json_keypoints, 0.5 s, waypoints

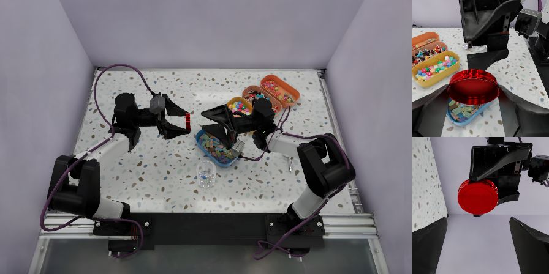R 290 13 243, -22 98 0, 0 0 100, 82. L 290 75 246, 5 -100 0, -100 -5 -1, 64. Camera -170 11 974, 48 0 -88, 0 -100 0
{"right": {"points": [315.9, -104.2, 243.4, 289.6, 12.7, 192.0, 289.4, 13.1, 293.8]}, "left": {"points": [284.5, 195.3, 245.8, 248.2, 73.4, 245.1, 332.2, 77.4, 246.2]}}

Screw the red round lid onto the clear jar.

{"right": {"points": [307.7, -61.9, 243.5, 281.7, 54.7, 191.0, 281.8, 55.8, 293.5]}, "left": {"points": [284.5, 195.3, 245.9, 268.9, 74.4, 245.4, 311.5, 76.4, 245.9]}}
